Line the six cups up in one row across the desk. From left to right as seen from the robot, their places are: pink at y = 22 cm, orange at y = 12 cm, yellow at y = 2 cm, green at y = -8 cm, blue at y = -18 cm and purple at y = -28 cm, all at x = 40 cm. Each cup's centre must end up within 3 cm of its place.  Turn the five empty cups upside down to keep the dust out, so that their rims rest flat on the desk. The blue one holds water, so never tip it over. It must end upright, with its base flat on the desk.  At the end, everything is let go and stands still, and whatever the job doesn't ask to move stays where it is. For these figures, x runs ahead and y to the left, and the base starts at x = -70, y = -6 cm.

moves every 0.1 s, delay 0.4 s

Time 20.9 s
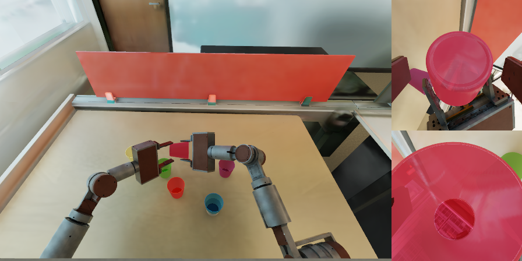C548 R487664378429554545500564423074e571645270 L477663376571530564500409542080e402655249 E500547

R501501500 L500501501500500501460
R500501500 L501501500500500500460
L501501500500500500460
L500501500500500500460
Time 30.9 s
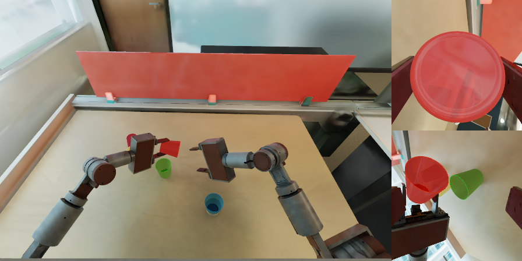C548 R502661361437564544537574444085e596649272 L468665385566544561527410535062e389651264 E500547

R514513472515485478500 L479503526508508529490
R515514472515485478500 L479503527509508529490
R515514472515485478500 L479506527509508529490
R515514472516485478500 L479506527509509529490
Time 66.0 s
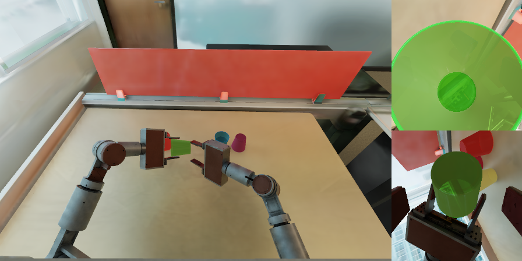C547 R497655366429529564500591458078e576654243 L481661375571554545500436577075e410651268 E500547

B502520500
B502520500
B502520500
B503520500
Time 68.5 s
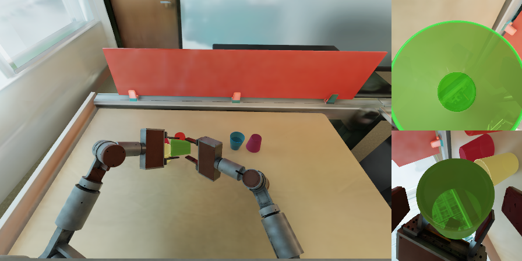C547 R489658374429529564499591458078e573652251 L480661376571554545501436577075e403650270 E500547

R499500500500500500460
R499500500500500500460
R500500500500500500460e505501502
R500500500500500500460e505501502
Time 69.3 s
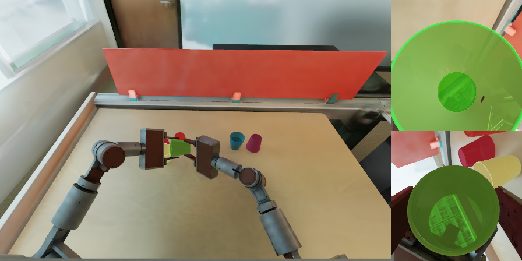C547 R487660376429530564500591458061e574652254 L479661376571554545500436577075e399650271 E500547

R507500500e515503504 L482488488503504507500e478498504
R515500500e520504503 L477484486507507513500e471495510
R524504508503497490490 L477494492512511521500
R529507515506495481490 L479507498515514527500
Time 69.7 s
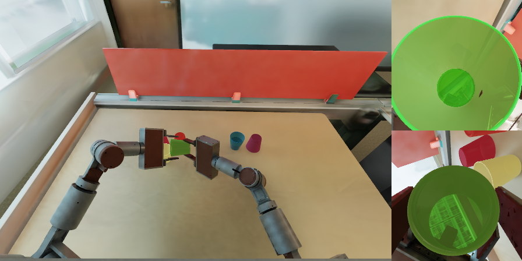C547 R487660376429530564500591458061e575652254 L478659375571554545501435576086e398650271 E500547

R530509523508493474490 L484514504516515529500
R528511527509492470490 L488517507516515530500
R525509528509491468490 L490517507516515530500
R524509527509491468490 L491516507516515529500
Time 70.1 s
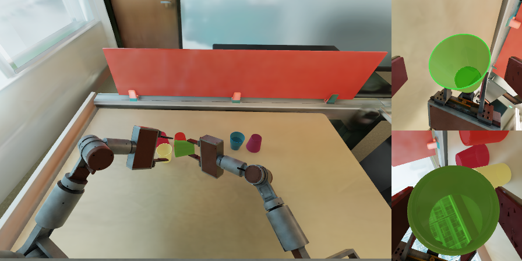C547 R494661378430535563509591460061e581652259 L470656370563564544526430566086e388648275 E500547

R523508526510491468490 L491516508515515529500
R523509526510491468490 L491516508515516529500
R523508527510492468490 L492516509516516529500e505499504
R523508527509492469490 L492518509516515529500e511506496
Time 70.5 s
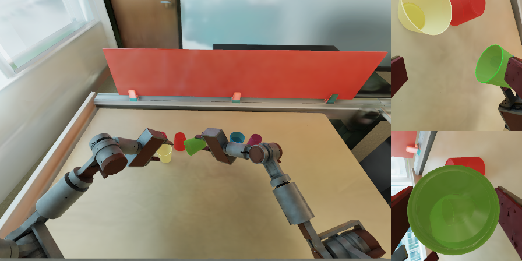C547 R505665388442555560552582475061e589647275 L465663372543576549568438538086e382642284 E500547

R523509527509491469490 L493518507514513526500
R524511528509491469490e494484522 L493518507513512523500
R523514526508493472490e492488516 L494513506509509516500e508511486
R519516524507494476490 L496509504505505510500e514516479
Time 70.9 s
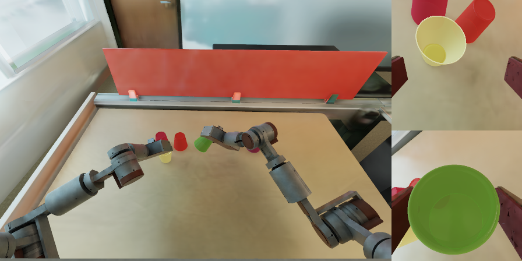C547 R515669399464569563586550494061e591640289 L461670377521577560595469506086e381640289 E500547

R511517514504496486490 L498506500502501503500
R503516504502498496490 L499502499
R500510500 Le508507490
R500503499 Le509507490
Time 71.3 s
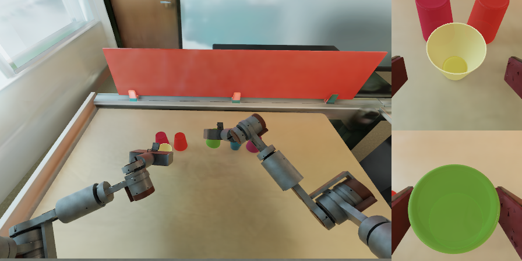C547 R524675410487572568599509509061e589634298 L459676380510571569599498488085e384642287 E500547

R500500500
hold
hold
hold
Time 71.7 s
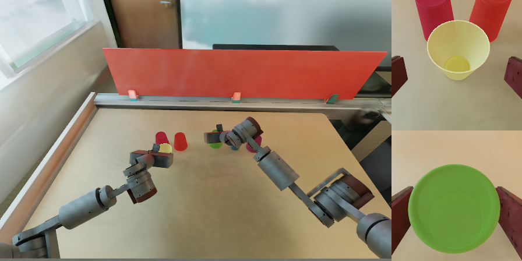C547 R526680412491571570599501512061e589633299 L458677379509571570599500487085e387645283 E500547

hold
hold
hold
hold
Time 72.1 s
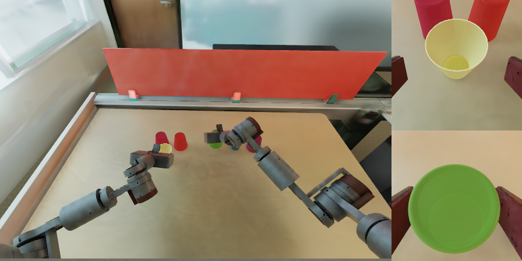C547 R526680412491571570599501512061e589633299 L459677379509571570599500487085e387645282 E500547

R501505500 L501507508
R501510500 L502513515
R501511500 L502518519e515504497
R500510500499501499490 L503520522e518504496
R500508500 L504519518
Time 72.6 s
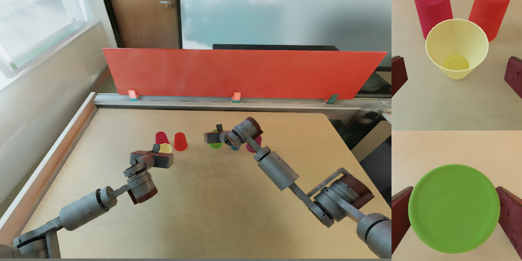C547 R526680412491570570599501512061e589633299 L459678380509571570599500487085e388645282 E500547

R499506500 L502515515
R500505500 L501510511
R500503500 L501507507
R500502500500500500518 L500503503500501500460e506502497
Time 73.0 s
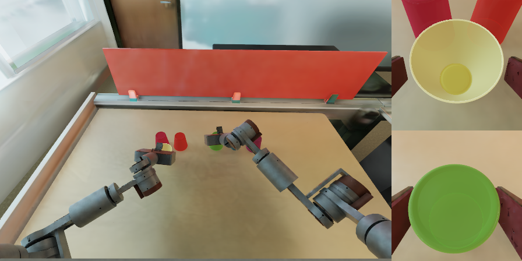C547 R526684412492571570599500511061e588634298 L460685388509571570599500487085e392646282 E500547

R500501500500500500518 L500501501500501500460e505503495
R500500500500500500513 L501501500500500500460
L500500500500500500460
L499500500500499500460
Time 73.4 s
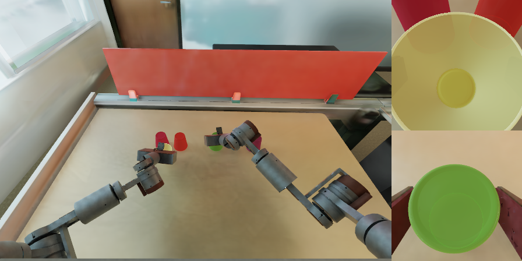C547 R526686412492571570599500511063e588633298 L460689392509571570599500487080e394645283 E500547

hold
R501495495 L500493500
R501490489 L500485500
R500481479498502508500 L502477499496496492490
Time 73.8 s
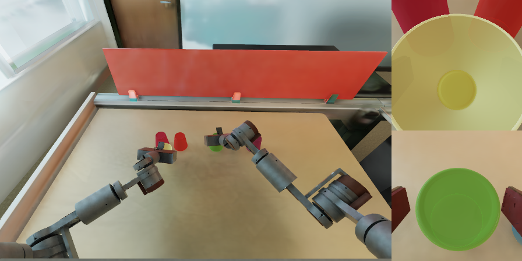C547 R526686412492571570599500511078e588634298 L460688392510571570599500486075e395645282 E500547

R501475471496504515500 L504472497492492485490
R497477468493506523500 L512475494488488478490
R491480466491508529500 L518481490485485473490
R489482468491509531500 L520485489484484471490
